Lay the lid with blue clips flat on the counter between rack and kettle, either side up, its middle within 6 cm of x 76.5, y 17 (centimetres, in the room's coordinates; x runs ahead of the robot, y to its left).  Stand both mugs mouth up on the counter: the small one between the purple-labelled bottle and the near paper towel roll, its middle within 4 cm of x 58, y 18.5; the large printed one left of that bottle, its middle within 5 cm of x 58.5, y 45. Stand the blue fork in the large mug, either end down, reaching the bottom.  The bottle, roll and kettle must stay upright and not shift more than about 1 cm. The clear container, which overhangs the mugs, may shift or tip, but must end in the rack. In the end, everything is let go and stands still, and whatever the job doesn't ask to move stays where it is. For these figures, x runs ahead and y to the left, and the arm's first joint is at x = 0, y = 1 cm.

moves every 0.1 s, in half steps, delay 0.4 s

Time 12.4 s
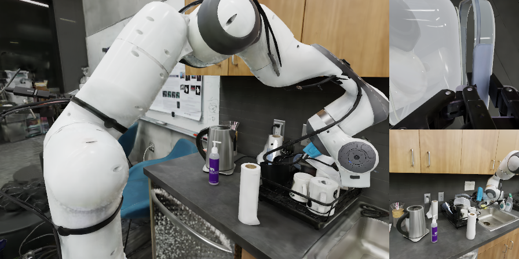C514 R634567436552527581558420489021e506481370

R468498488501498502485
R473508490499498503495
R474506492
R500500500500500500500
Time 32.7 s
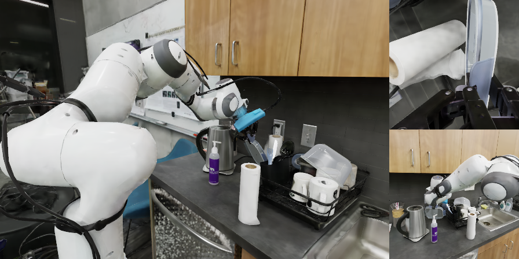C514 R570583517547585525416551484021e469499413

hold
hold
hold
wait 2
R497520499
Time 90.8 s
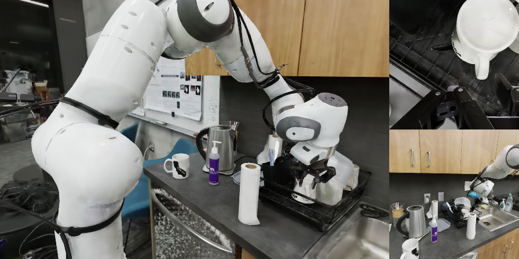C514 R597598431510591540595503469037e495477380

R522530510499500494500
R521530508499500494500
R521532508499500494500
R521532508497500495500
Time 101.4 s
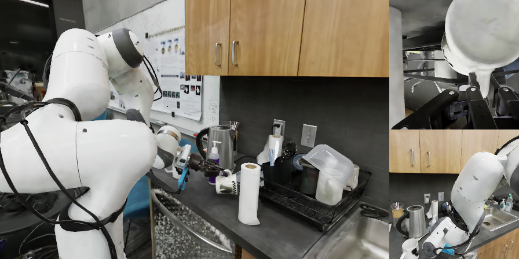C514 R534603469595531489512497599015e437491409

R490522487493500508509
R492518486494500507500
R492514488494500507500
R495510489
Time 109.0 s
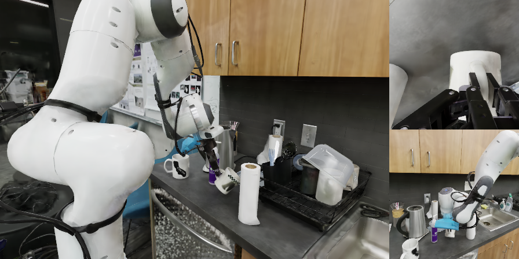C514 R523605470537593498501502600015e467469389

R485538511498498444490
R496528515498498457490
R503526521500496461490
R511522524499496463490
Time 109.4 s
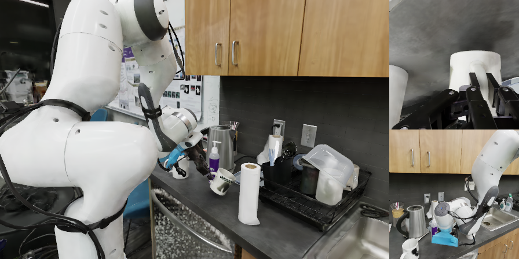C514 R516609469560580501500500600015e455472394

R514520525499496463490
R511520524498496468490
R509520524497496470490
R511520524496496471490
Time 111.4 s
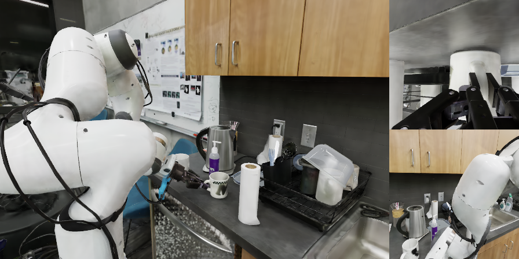C514 R513619471589546502498500600015e433491408

R498498496
R498498496
R498498496
hold
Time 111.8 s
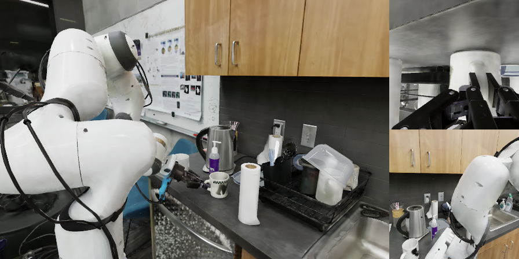C514 R513619472589545502497501600015e433492408

hold
hold
R499496498500500500522
R499496498500500500522
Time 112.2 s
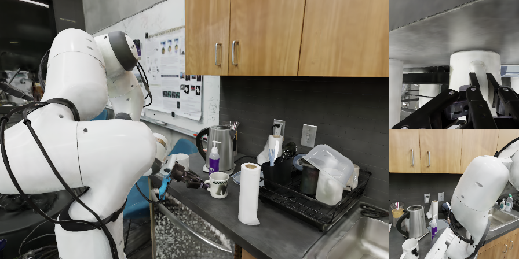C514 R513619471589545501498501600015e433492408

R499498498500500500522
R497502497501500502514
R496508495
R497510495
R497510495
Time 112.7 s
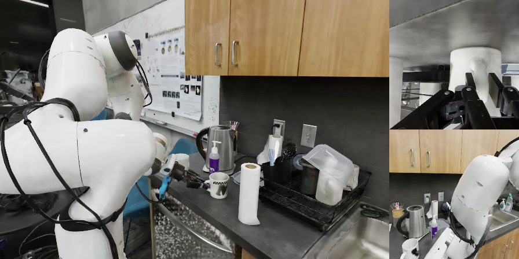C514 R513618472590544501498501600032e433491408

R497508495
R497508497
R496508500
R496506502
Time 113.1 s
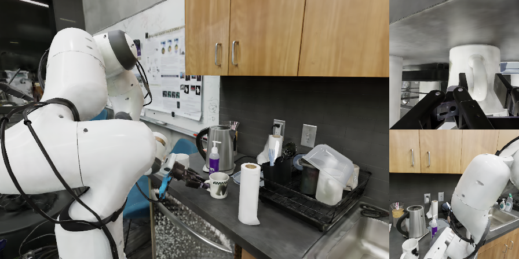C514 R513618471590544501498501600037e433491408

R496506502
R478484501
R459462501
R447436500499502503500
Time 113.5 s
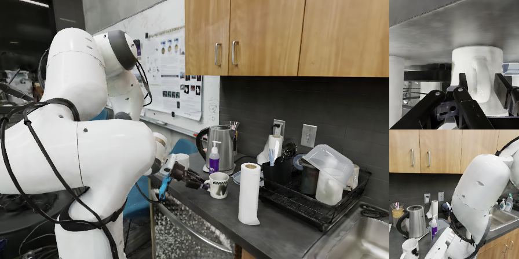C514 R513618471590545501498501600037e433491408

R444414497497502503500
R465388496489506509500
R489372494483508516500
R515358495477512522500
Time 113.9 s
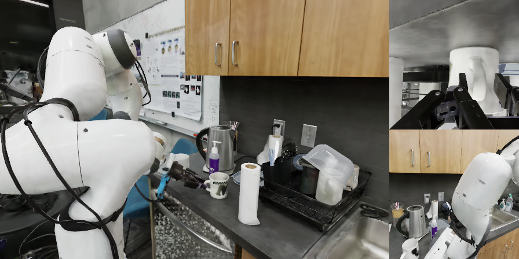C514 R510617472589546502498500600037e433489407

R533350496473512528500
R554358497471512529500
R565366503473512528500
R582382511474510525500
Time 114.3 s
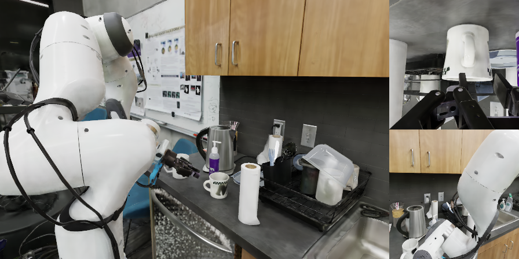C514 R504604474587550499499504600037e434480400

R592398517473510523500
R593422521476508520500
R591440522479508516500
R583456523482506513500
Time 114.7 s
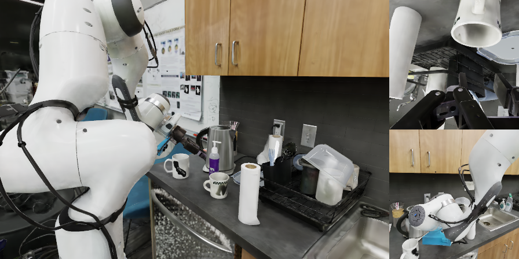C514 R512583474578561487504516599037e443469391

R583470528482506508500
R588480532481506507500
R587488535483506506500
R591500540484506503500
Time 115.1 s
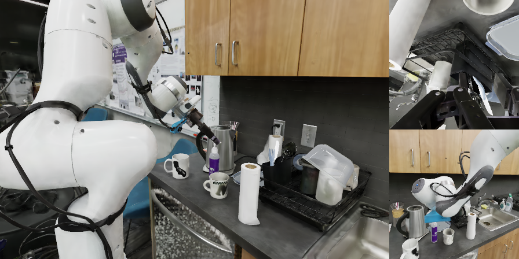C514 R526570476570569479505525597037e450468389

R594508541486506502500
R592512541486506502500
R593518543487506500493
R595522544487504500493
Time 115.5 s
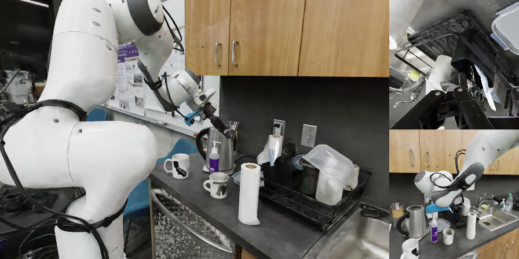C514 R539565478565571474505531595037e455471393

R591524544488504499495
R569522539491504500500
R558520535491504500500
R548516533491504500500
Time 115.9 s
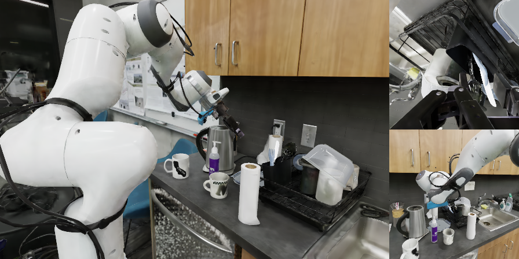C514 R551566482564571471506534594032e460477399

R544514528491502500500
R540514525493502499500
R534516522493502499500
R529514520494504501500
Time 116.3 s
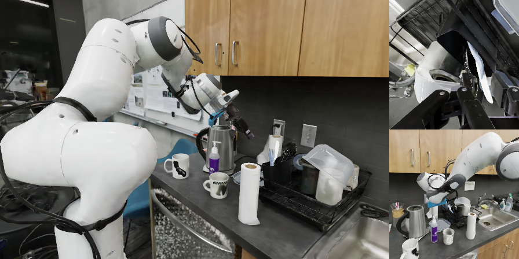C514 R562568485563571469507536593030e465485405

R524514518494504501500
R524512518494502501500
R523512516494502501500
R522514514494502501500
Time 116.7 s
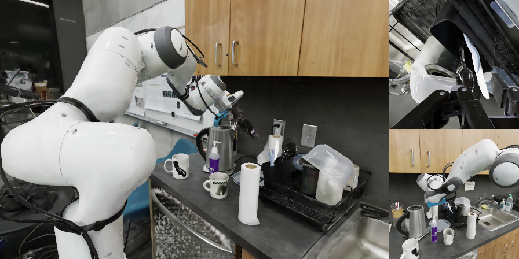C514 R567569487564570468507537593030e468490408

R515514513494502501500
R509512511494502501500
R504512509494502501500
R502510508
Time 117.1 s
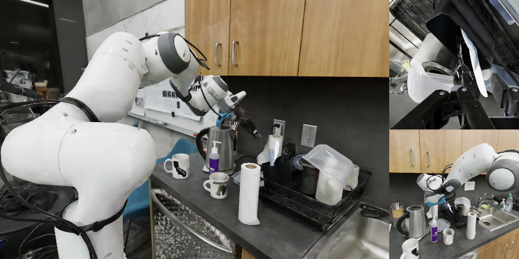C514 R570569489564570467507537593030e470494409

R501510506
R502510504
R503508507
R504502509
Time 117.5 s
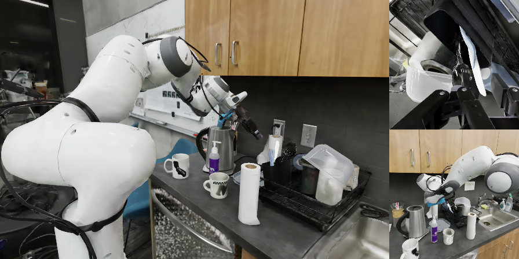C514 R571570489564569466507538592030e471496410

R502496508
R501494506
R499494503
R498496501
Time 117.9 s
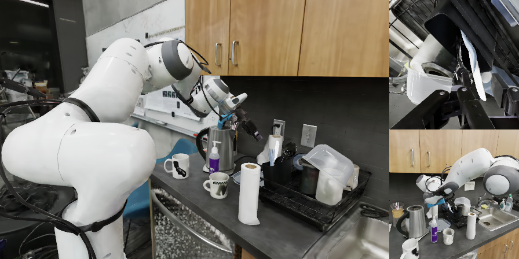C514 R571572489563569464508540591030e472498411

hold
hold
hold
hold
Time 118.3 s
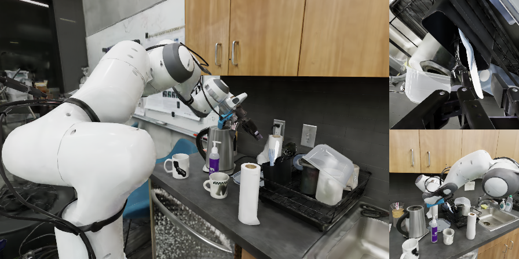C514 R572571490563569464508540591030e472499412

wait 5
R513518485501492502500
R526536475500484504500
R539548471500484504500
R547546468501488502500
R535528475500492500500
R530520484501492497500
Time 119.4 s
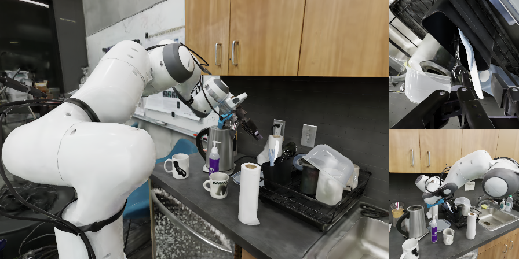C514 R572573490563569465506540591030e473499411

R524514491500492496500
R520512495500492496500
R522512496500494496500
R523512498500494496500
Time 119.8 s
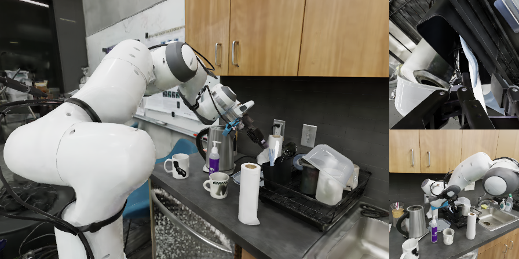C514 R578581485562571466503541591030e475499410

R524512500500494496500
R524514500502492495500
R525514502502492495500
R524514500500494496500
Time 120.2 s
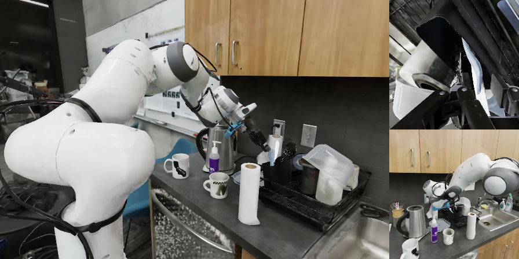C514 R580582484562571466503541591030e476499410

R521510502499494494500
R518506505499494494500
R513502509502494495500
R513500509502494495500
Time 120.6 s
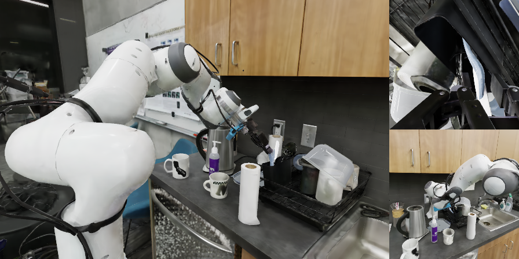C514 R582584482562572467502540591030e477499410

R513498509502494495500
R513498509502494495500
R510500507500494496500
R506502504
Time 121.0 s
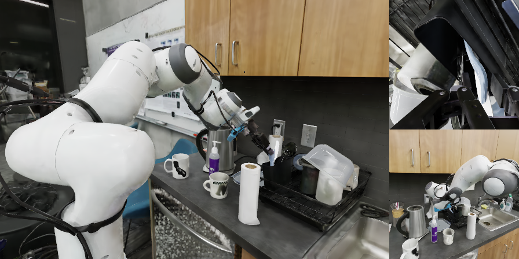C514 R583586482561571467502541591030e477500410

hold
hold
hold
hold
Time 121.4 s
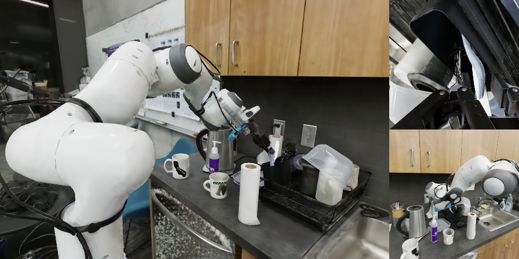C514 R584585483564571468501540591030e478500410

hold
R499498498502502499469
R499498498500502500469
R499498498500502500471
R499498498500500500482
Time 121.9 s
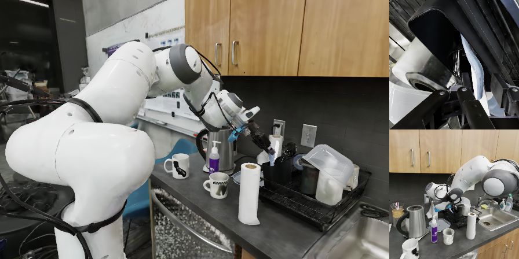C514 R584586483564570469500541591030e478500410

R499498498500500500492
R497500499500500500495
R497500499500500500495
R497500499500500500495
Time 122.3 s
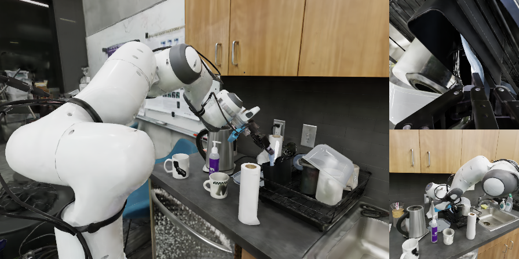C514 R584586483564570469500540592006e478500410

R497500499
R498500501
R498500501
R498500501
R493476503504494500495
R489452505510488498495
R484430509514482498495
R479416507517480499495
R475410503515478500495
R474410496513478500495
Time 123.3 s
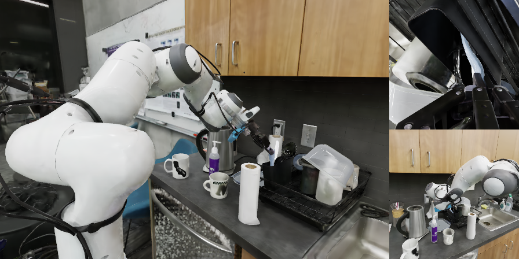C514 R584585483565570470500540592004e477499410

R472406491509474500495
R469400490506470499495
R467392491500464500495
R465384490496460502495
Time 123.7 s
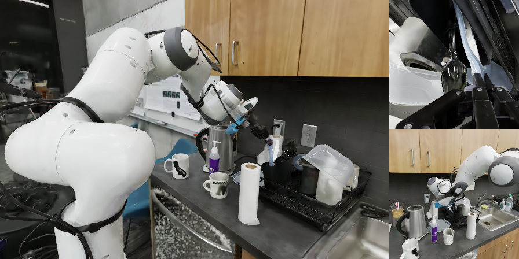C514 R583574487568571483491532594004e475489405

R474414486496470502495
R484448483496480502495
R492480484496490502495
R497498488494494501495
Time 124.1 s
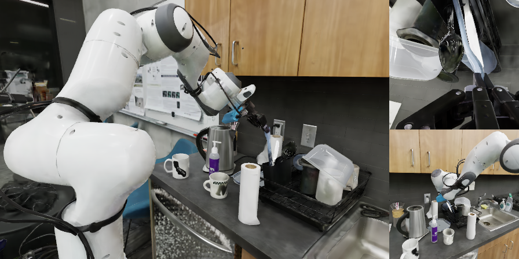C514 R579560489571571496477527593004e472478397

R501502493494496501495
R503498497496496500495
R505494497
R505494497
